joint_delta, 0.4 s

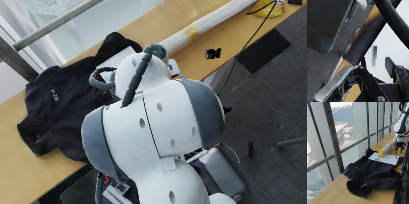R joints -5 26 -18 -137 22 162 17, 433 -218 94, -2 0 -100, 85 52 -2, 40. Camera 142 6 1091, 25 -18 -95, -58 -81 0

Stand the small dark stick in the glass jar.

R496501508506511499494499
